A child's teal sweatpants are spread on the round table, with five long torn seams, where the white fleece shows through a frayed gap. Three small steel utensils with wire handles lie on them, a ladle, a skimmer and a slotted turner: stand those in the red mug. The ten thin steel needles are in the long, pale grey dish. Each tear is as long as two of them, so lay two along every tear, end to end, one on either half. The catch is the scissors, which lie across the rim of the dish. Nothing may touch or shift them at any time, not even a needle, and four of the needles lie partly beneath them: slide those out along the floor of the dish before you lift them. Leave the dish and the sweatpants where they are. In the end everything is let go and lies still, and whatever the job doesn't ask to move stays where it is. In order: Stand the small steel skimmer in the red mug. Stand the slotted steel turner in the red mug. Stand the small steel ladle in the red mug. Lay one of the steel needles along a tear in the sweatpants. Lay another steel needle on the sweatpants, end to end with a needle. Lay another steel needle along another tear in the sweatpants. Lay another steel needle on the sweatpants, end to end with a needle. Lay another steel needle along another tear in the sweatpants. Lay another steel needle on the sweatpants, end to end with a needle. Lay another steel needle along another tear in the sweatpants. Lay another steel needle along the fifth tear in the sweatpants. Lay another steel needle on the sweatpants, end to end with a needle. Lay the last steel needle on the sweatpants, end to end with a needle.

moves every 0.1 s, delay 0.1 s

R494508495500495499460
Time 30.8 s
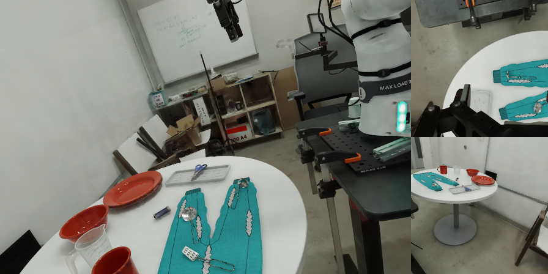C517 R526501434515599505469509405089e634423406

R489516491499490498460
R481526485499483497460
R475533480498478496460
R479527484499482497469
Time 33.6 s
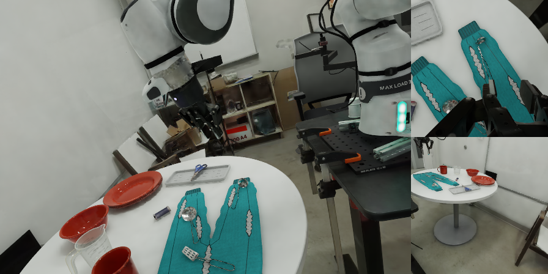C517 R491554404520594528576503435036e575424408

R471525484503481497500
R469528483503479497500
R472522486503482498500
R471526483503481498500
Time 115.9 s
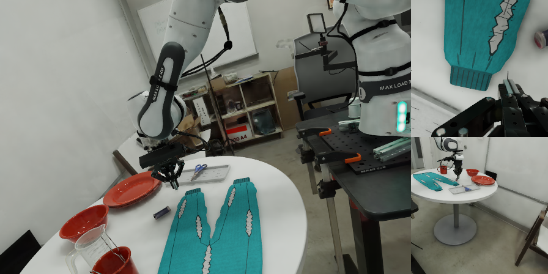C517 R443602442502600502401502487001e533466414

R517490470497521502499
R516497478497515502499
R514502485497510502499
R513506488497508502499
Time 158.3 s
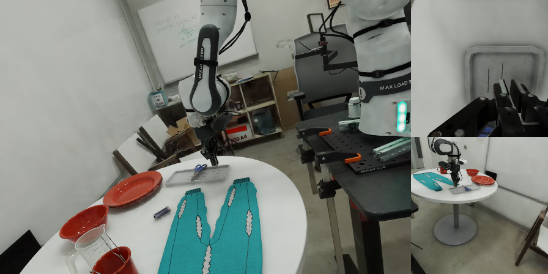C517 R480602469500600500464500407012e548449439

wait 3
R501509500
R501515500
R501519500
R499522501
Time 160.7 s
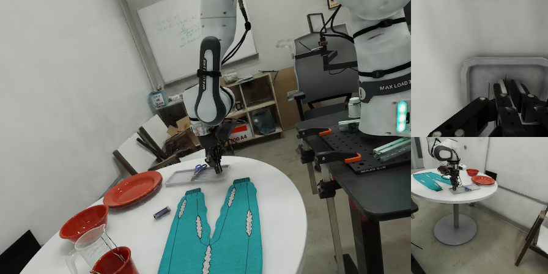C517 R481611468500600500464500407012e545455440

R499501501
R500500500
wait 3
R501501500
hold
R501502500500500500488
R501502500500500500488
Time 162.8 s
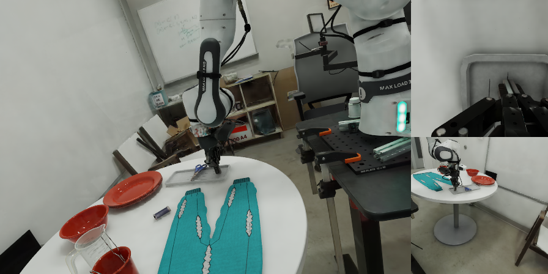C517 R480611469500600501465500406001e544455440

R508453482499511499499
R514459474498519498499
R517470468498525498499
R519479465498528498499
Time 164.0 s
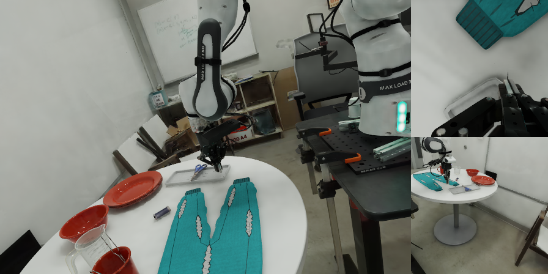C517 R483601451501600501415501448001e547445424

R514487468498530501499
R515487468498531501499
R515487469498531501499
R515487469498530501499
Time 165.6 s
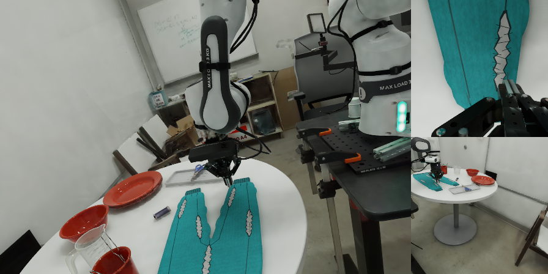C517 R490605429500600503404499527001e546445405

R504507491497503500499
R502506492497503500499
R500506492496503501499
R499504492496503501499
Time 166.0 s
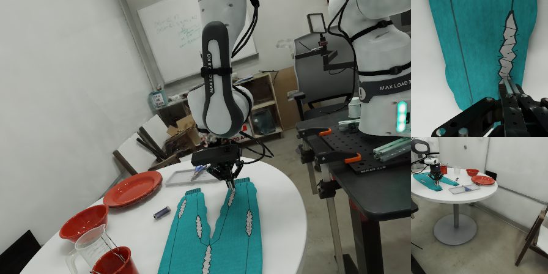C517 R491608428501600503404500527001e545447405

R499502492496503501499
R500500493496502500499
R500498492496502500499
R500498492496502500499
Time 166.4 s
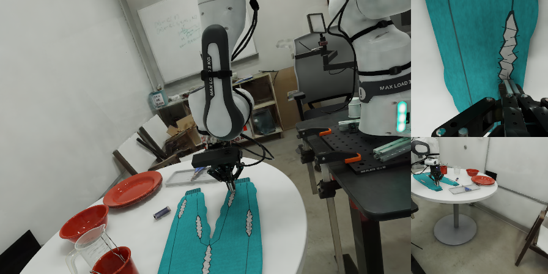C517 R491609428500600503404499528001e544448405

R500498492496502500499
R501497493497501500499
R501497496
R501497497
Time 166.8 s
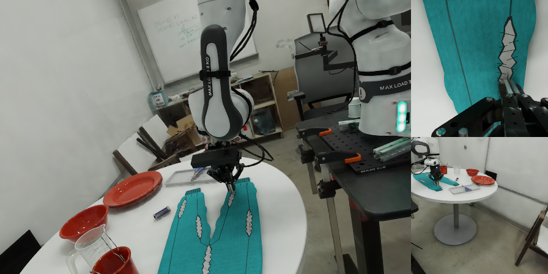C517 R491609427500600501405500530001e544448406

R501496498
R501496498
R502496498
R502497499
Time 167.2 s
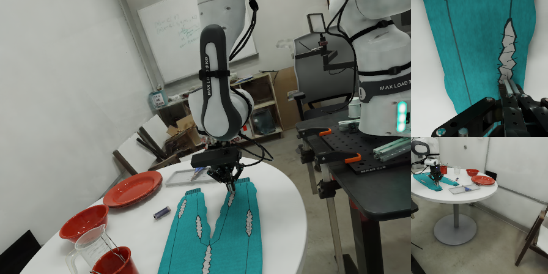C517 R490609426500600501404500529001e544448406

R502498499
R502499500
R503500501
R503500501
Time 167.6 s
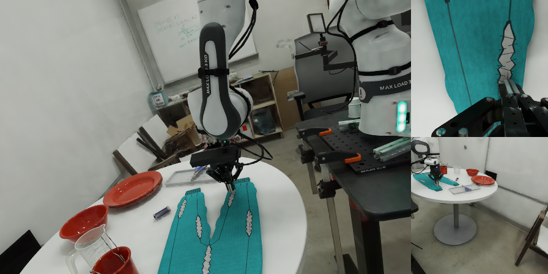C517 R490609426500600500404500529001e544447406

R503500501
R502500501
hold
hold
hold
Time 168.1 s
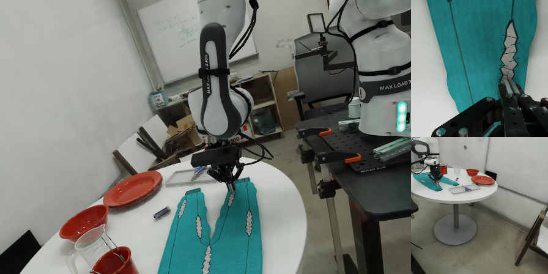C517 R491609426500600500404500529001e544447406

hold
R500499501500500501514
R500500501500500501512
R500491501500494501510
R499483500500487501500
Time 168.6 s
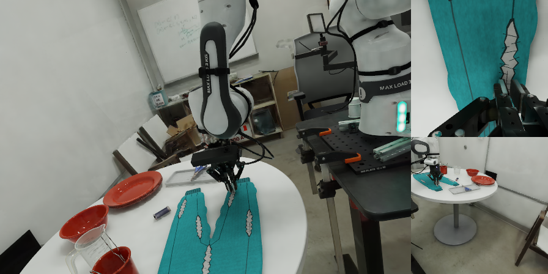C517 R491608426500600500404500529013e545447407

R498475503500480501500
R498469507500476500500
R499472517501474499500
R499477525501474499500
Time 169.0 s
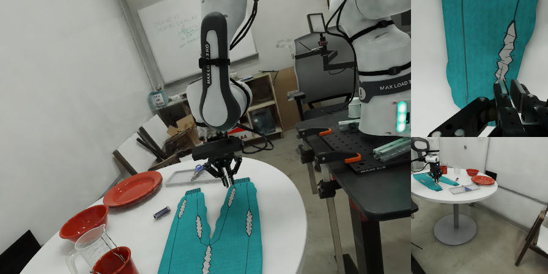C517 R490602427498600499401499511012e548443408

R498486532501473498500
R497494535501473498500
R496499535501473498500
R492501533500473498500
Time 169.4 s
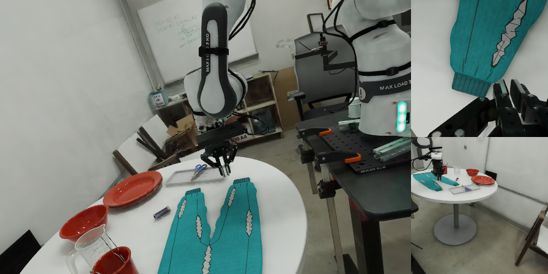C517 R489597436498600500401498485012e551440413

R489503531500473499500
R487503530500472499500
R487505531500472499500
R486506531500472498500
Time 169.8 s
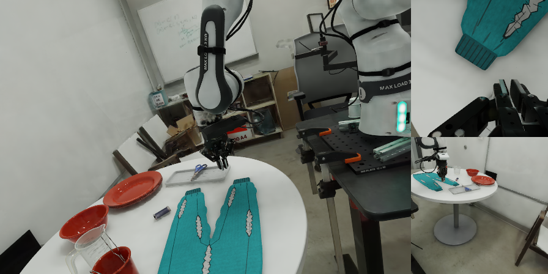C517 R488596446498600499409498459012e552440420

R486508532501472498500
R485510532501473498500
R485511532501473498500
R485512532500472498500
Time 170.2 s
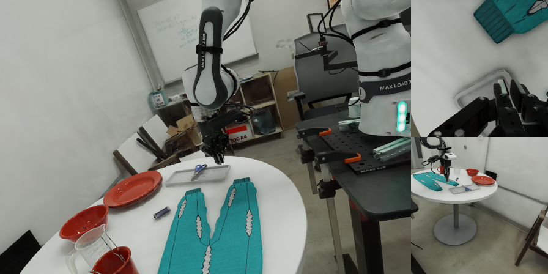C517 R486595456498600499423498436012e552441427

R485512533500472498500
R485512533500473499500
R487512525501480499500
R488513521501483498500
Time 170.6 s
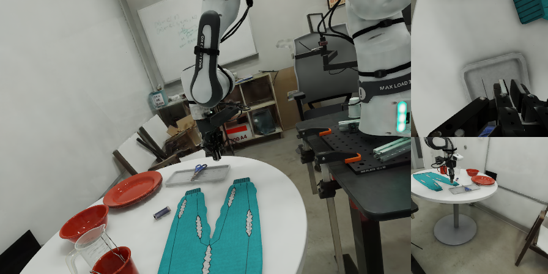C517 R484595465498600499443498418012e552443433

R489514517501484498500
R488514515500484498500
R489513515500486498500
R490515513500490498500
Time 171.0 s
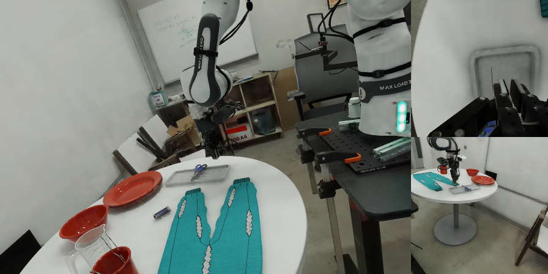C517 R483595470499600499456498410012e552444437

R491518510501493498500
R492520507501495499500
R492521505501496499500
R492521506501496499500
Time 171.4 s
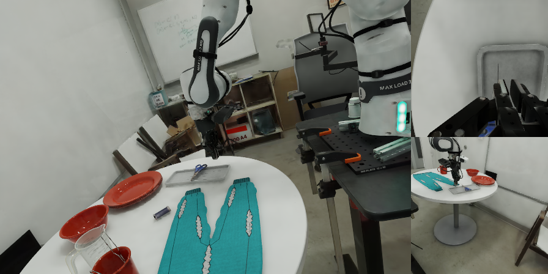C517 R482597473499600499461498408012e551446439

R491518506501497499500
R491516505
R491514504
R492512503
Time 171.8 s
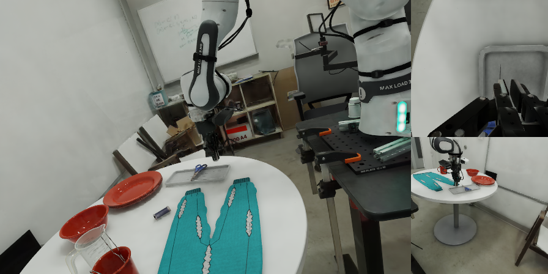C517 R482599474500600498462498407012e550447440

R493511503
R493511503
R494511503
R495509502
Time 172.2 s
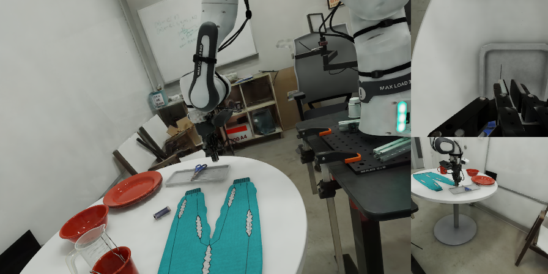C517 R481600474500600499464499407012e550449440

R497505501
R498501500
R499498499
R500497499
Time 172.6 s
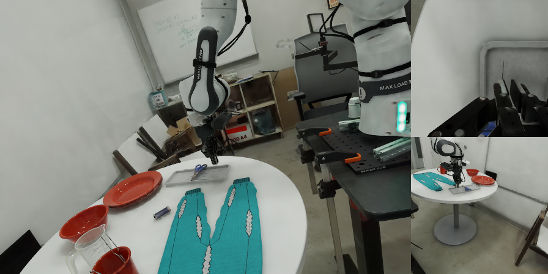C517 R480602475500600499464499407012e548451441

R501497499
R502497499
R502497499
R502498499
R502498499
R502498499
R502498499
R502498499
R502498499
R502498499
R502499499
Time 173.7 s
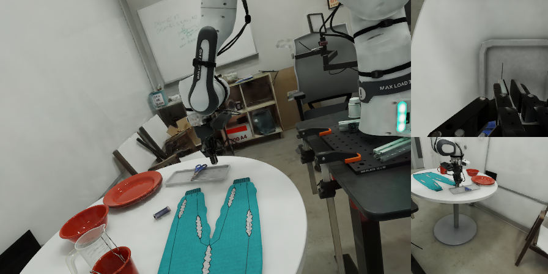C517 R479602474500600499464499407012e548451441

R502499500
hold
hold
hold
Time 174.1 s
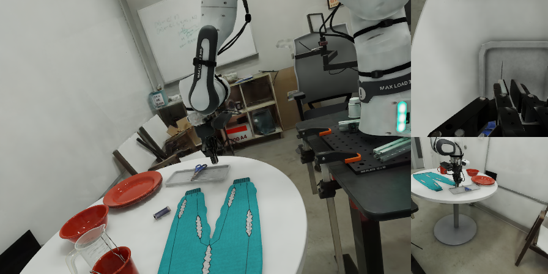C517 R480602474500600499464499407012e549450441

hold
R500508500
R500515500
R500519500
R500522501
R499523501
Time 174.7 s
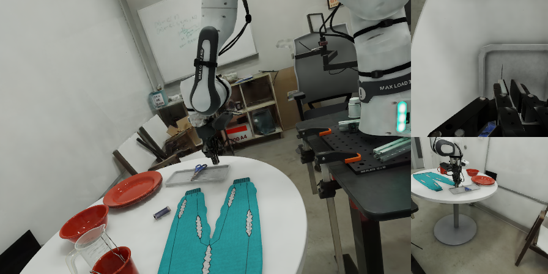C517 R481603474500600499464499407012e548451441

R498522502
R497519502
R496517503
R495516504
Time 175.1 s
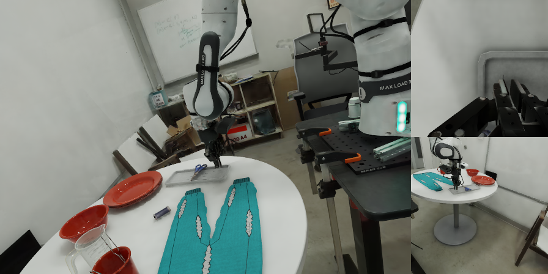C517 R482607473500600499464499407012e547453442

R494515504
R493513504
R493512505
R492512505
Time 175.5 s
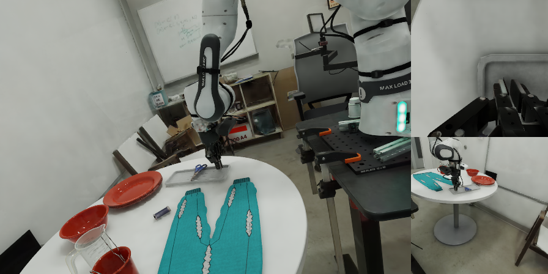C517 R482609473500600499464499407012e546454442

R492511505
R492511505
R493511505
R493511505
R494510504
R496507503
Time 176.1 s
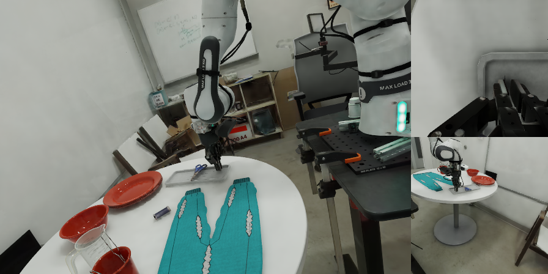C517 R481610473500600499464499407012e545455443

R497504502
R499502501
hold
R502501500
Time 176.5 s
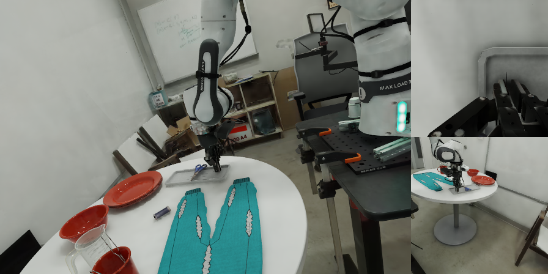C517 R480611474500600499464499407012e545457443

R502501500
R502501500500500500488
R502501500500500500488
R502501500500500500490
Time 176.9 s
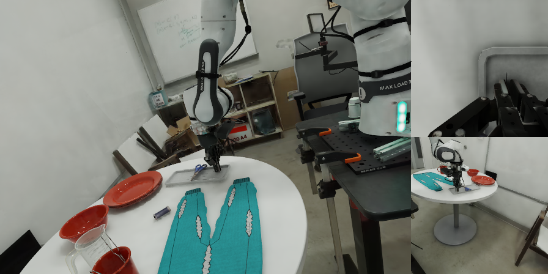C517 R480611474500600499464499407006e545457443

R502501500
R502501500
R502501500
R502501500
R502501500
R502501500
R502501500
R502489500
R502478500
R503464494500502500499
R503450488500503500499
R506451476499511499499
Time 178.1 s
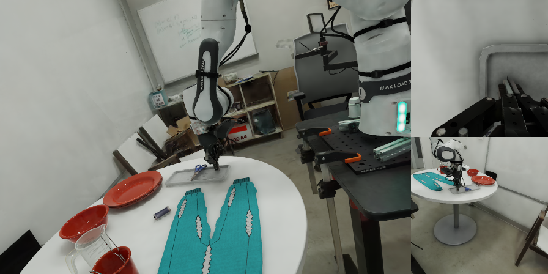C517 R479609475499600500463500407001e545456442

R510457465499519498499
R513469457499524498499
R514478453499527499499
R514483453498529499499
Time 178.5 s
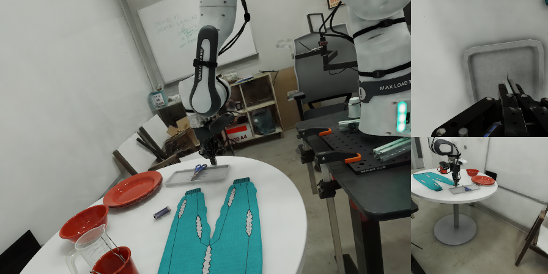C517 R479602468499600501449500414001e547449437

R512485456499529500499
R510485459499529501499
R510485459500530501499
R510484459499530501499
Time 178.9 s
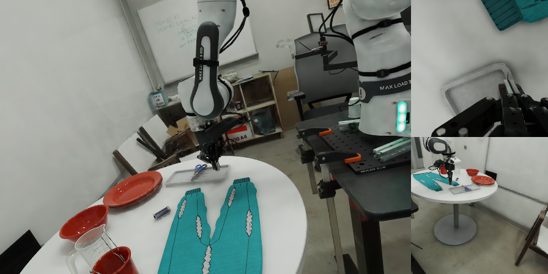C517 R481602456501600500427501431001e547447429

R510484458499530501499
R510484458499530501499
R510484459499530501499
R510485459499529501499
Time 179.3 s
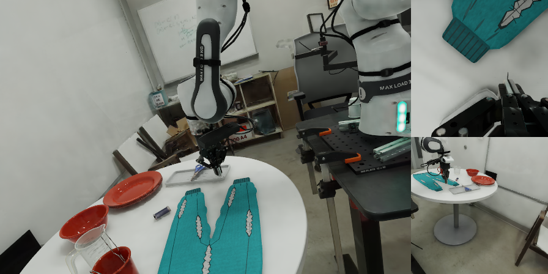C517 R483602445501600500411501455001e546446421

R510485459499529501499
R510485459499530501499
R510486459499530501499
R510486458499530501499
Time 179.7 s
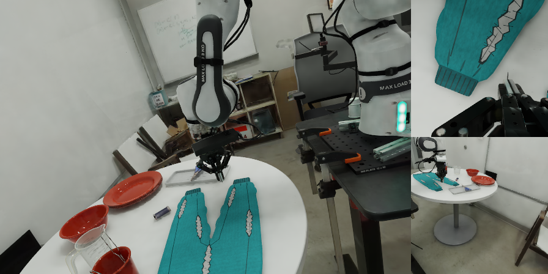C517 R484602434501600501402501482001e546445413

R510486458499530502499
R510487458499530502499
R511488459498529501499
R510487470498521501499
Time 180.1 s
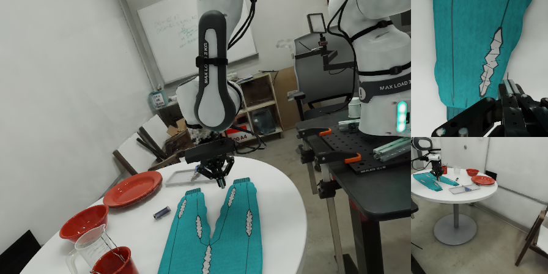C517 R485602423500600502401500510001e547444405

R509494477498515501499
R508500483498512501499
R507504486498510501499
R506505487498507501499
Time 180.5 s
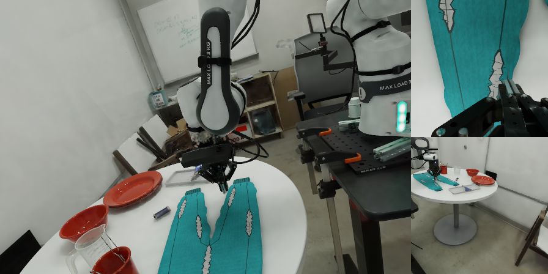C517 R486603418500600502403500524001e547444400

R505507488498505501499
R504507489498504501499
R502506489498503500499
R501506490498503500499
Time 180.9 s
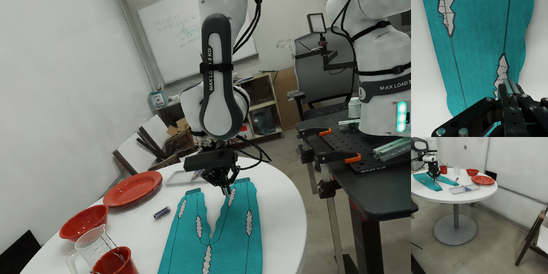C517 R487606417500600502404500527001e546446400

R499504490497503501499
R498504490497503501499
R498504490497503501499
R497502491497502501499
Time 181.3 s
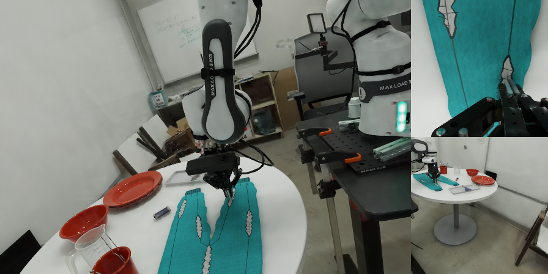C517 R488608417501600503404500527001e545448399

R497500491497502501499
R497498491497502501499
R497497491497502501499
R498497491497502501499
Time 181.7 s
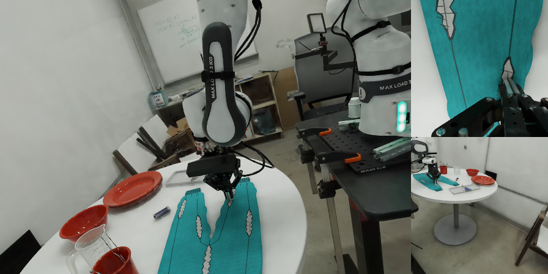C517 R488609417501600503404500527001e544449399

R498497491497502501499
R498497493497502501499
R499496495
R500496498
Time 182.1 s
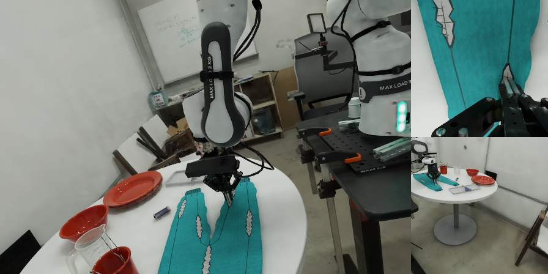C517 R487610415500600501404500530001e544449399

R501496500
R501496500
R501496499
R501496499
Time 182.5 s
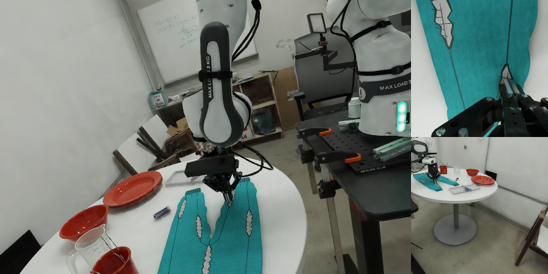C517 R487609415500600500405499530001e544449400

R502497499
R503498499
R504499500
R504500500
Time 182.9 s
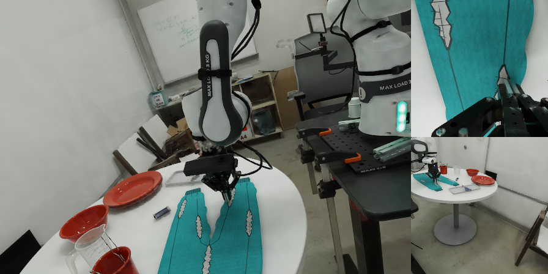C517 R486609414499600500404499529001e544448400

R504500500
R502500500
hold
hold
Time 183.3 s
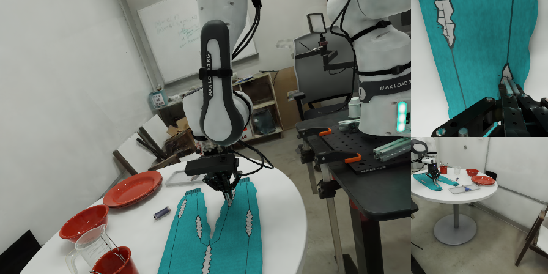C517 R487609415499600500404499530001e544448400

hold
R500500500500500500514
R500500500500500500512
R500490500500494500510
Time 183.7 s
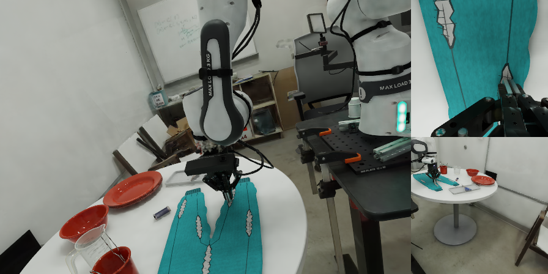C517 R487609415499600500404499530007e545448400

R500481500500488500500
R498471506500481499500
R498465512500477499500
R495470525500474499500
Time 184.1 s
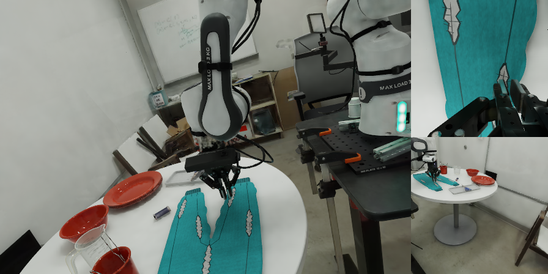C517 R486604414499600499402499518012e547445401

R493478534501474499500
R492488541501473499500
R490495543501473499500
R487500542501473498500
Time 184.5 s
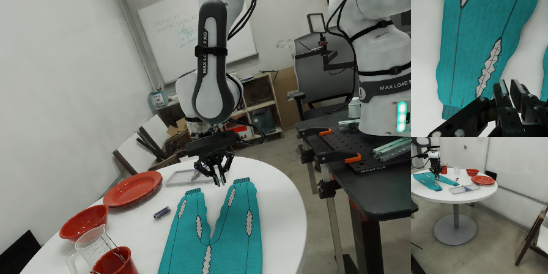C517 R484597423498600498400498492012e550441407

R483502539501473498500
R481503538501472499500
R479504538501472499500
R480507539501472499500
